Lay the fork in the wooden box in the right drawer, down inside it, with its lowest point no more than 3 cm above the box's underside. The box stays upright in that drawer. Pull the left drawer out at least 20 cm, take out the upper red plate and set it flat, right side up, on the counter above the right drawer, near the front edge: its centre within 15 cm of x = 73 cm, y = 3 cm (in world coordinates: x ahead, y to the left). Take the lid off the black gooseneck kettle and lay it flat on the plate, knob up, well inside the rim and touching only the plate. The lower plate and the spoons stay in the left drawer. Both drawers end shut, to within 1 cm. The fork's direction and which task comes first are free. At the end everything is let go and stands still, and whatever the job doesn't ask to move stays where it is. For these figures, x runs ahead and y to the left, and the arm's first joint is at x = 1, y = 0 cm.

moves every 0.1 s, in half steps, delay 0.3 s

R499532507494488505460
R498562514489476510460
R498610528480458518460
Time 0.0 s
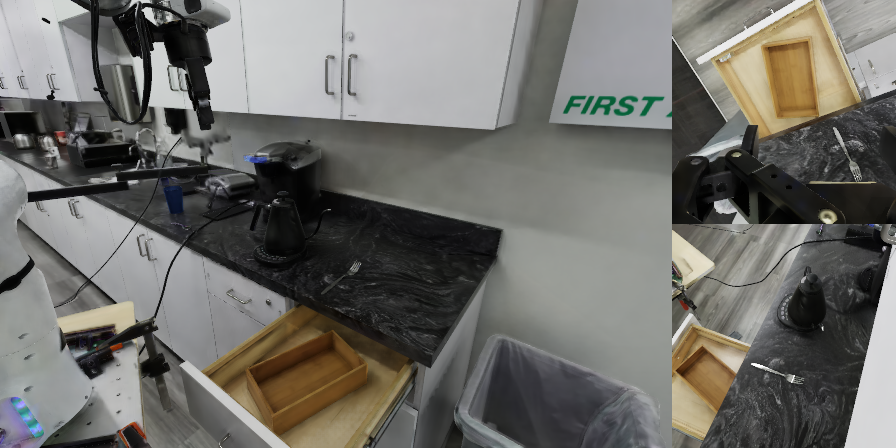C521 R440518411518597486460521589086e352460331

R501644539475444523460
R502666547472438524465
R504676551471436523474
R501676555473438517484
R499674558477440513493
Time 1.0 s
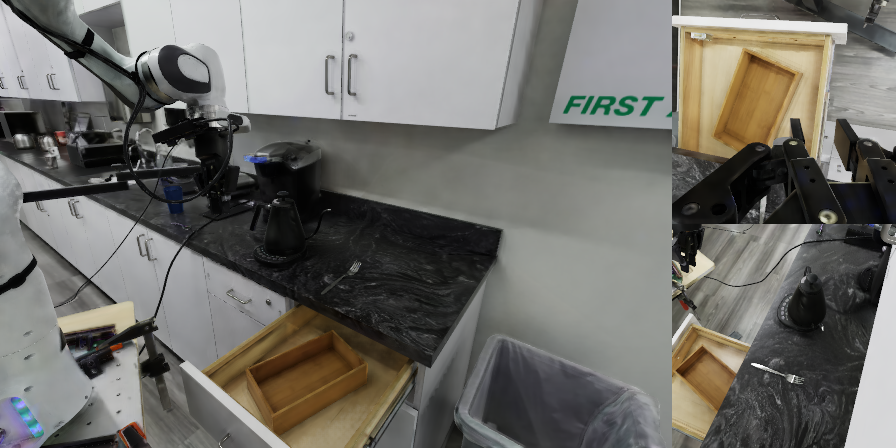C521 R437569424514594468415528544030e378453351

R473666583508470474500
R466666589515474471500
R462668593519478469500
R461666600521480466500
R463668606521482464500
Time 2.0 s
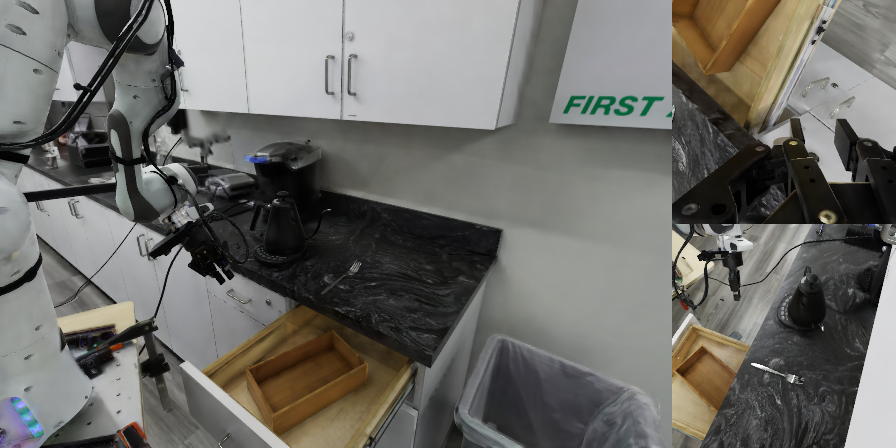C521 R425629452564576489424564508030e406481400

R452624620461474441500
R457614615453474442500
R460608612450474441500
R467582599456482454500
R473560588463490464500
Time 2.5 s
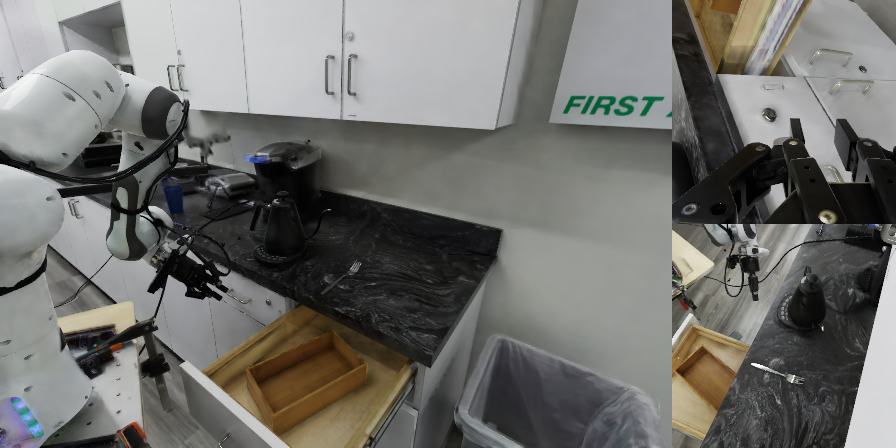C521 R415649469586551491448584483030e393512421

R489530565476498478500
R503510545486502489500
R510498526493504494500
R512490516496504495500
R508488512496504497500
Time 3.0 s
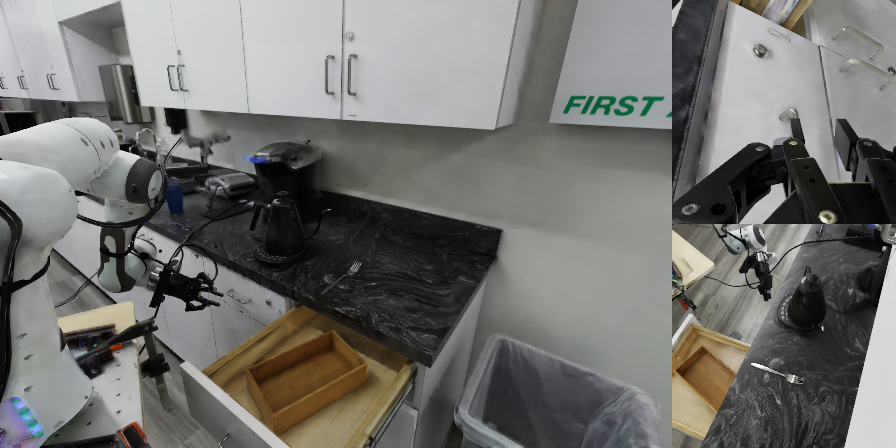C521 R408661481595530492469587461030e376542425

R505490506
R502494504
hold
R498500496
R497500495
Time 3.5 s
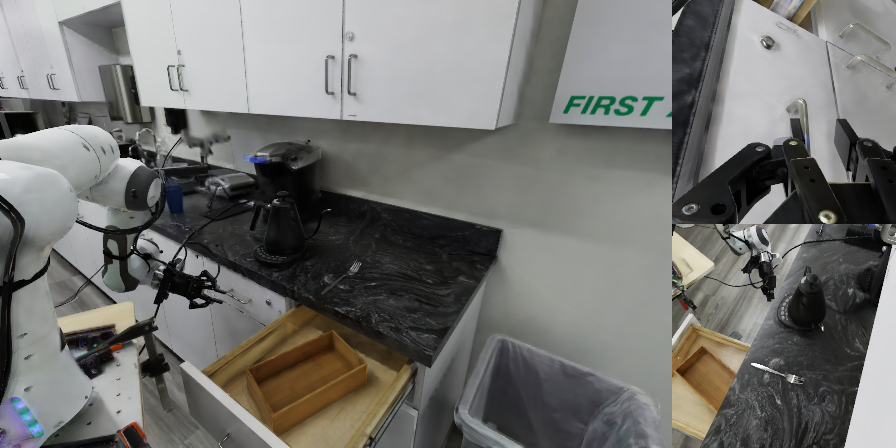C521 R410660484595529491470587460030e376545425

R496500497
hold
hold
hold
hold
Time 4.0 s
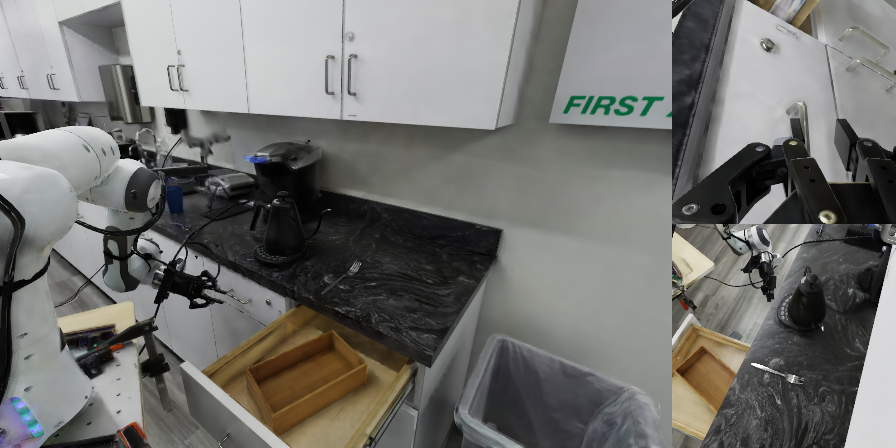C521 R410660483595529490469586460030e376546425

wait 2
R512508516
R525518535
R535528550
R539538559
R528536546
R513530533
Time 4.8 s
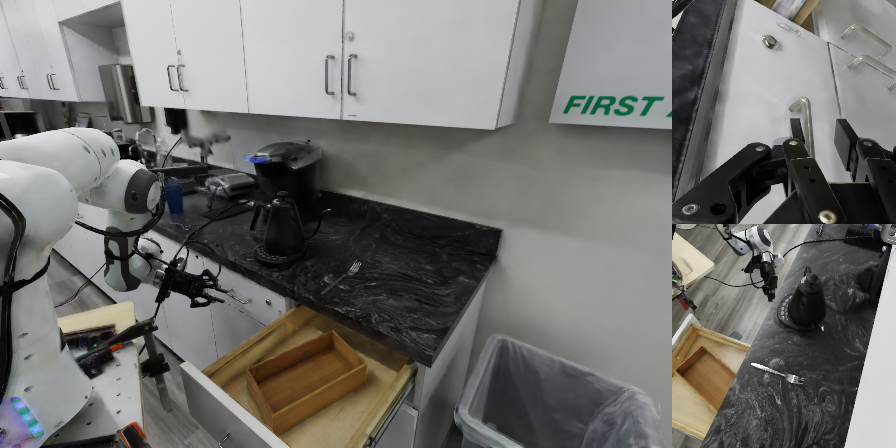C521 R412660486595529489469586460030e376548424

R503524525
R499516521503494501500
R500512520503494501470
R501510517503494501470
R502508514501494502474
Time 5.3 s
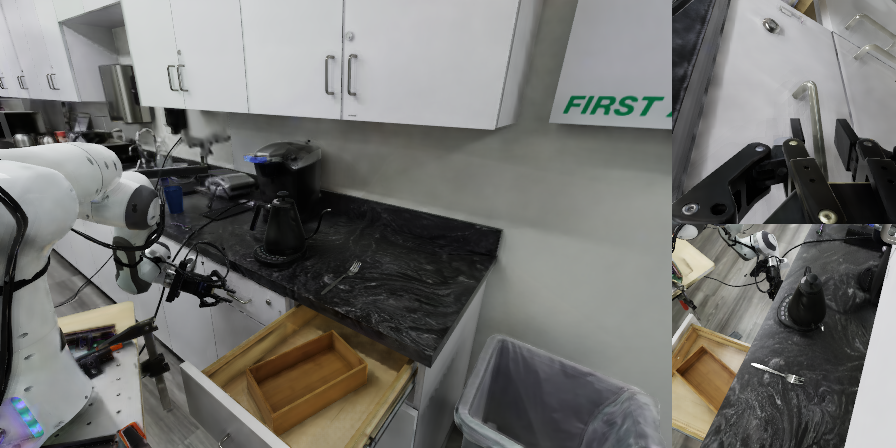C521 R415664490595528487469586460028e375556422

R503508512500496500483
R503506507500496500491
R503506507500496500491
R503506507500496500491
R503506507
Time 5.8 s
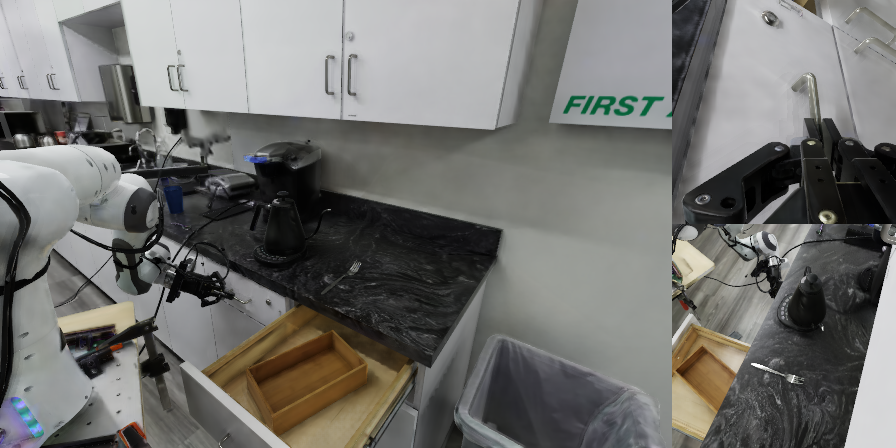C521 R415664491595528488470587460009e374556422

R503506507
R503506507
R503506507
R494506496
R487506486
R464506457
R442504428
R416504391
R393504362
R378504343e456410510
R368504332501502506491e450412506
R367504330500502509491
R369504334501500511491
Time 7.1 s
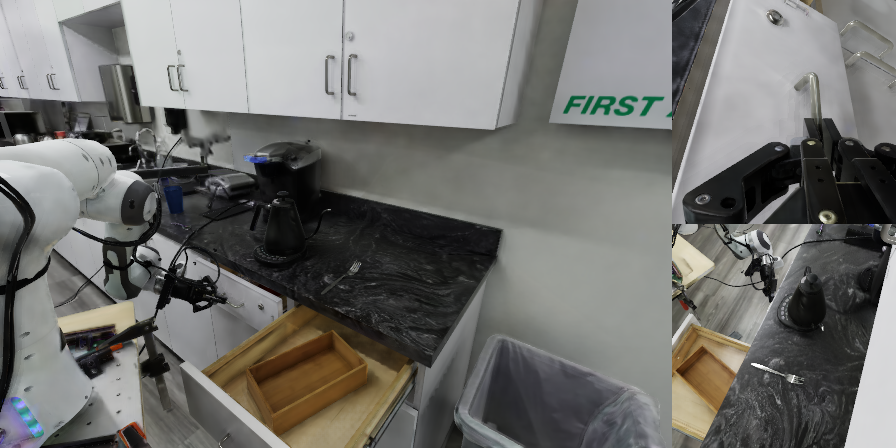C521 R407664481596525490473588460009e371552423

R374504340501500511491
R379504345501498511491
R380504348502500510491
R381504350502500510491
R389504362502500510491
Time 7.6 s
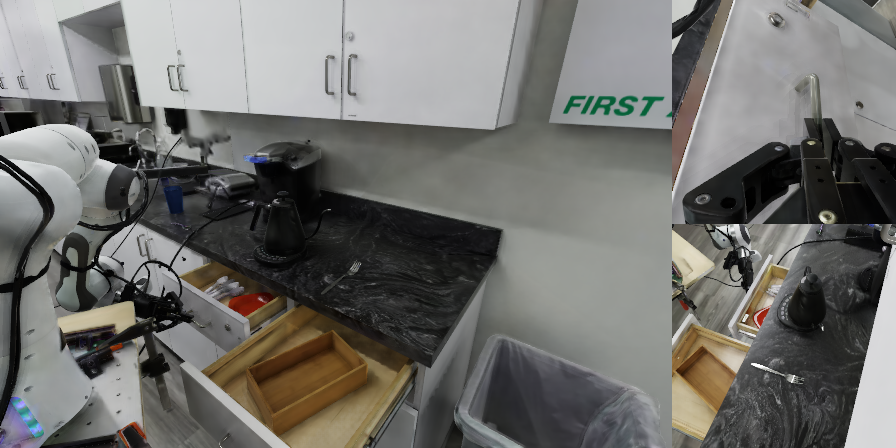C521 R388664455597524489474588459009e362544422

R396504372502500510491e450472484
R424502408502500510491e464474488
R449502442502500510491
R471502472503500512491
R487502491503500512491
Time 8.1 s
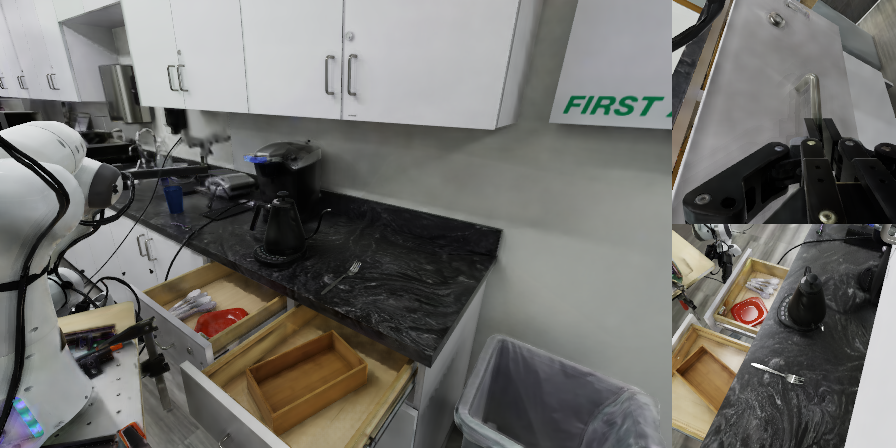C521 R371664433597524489474588459009e355542420

R490502498503500512519
R490502498503500512519
R492502497502500510518
R496494497503500507509
R503486496
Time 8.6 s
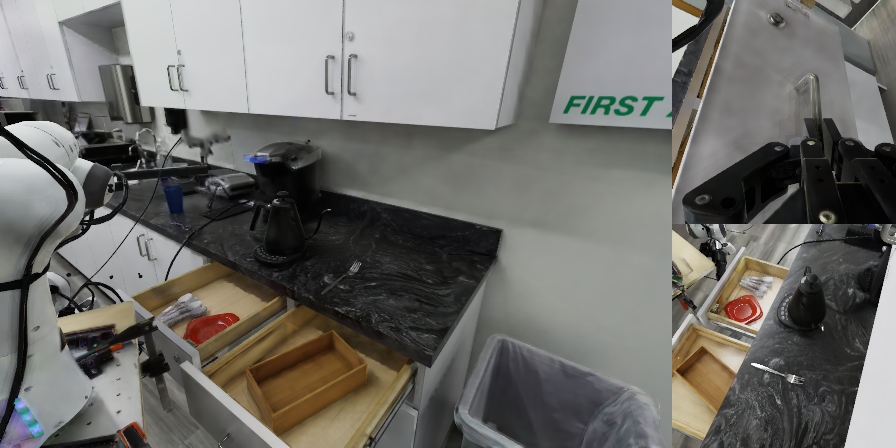C521 R368666430596526489472587459019e353542419

R505486496
R506488493
R504492494
R502498495
hold
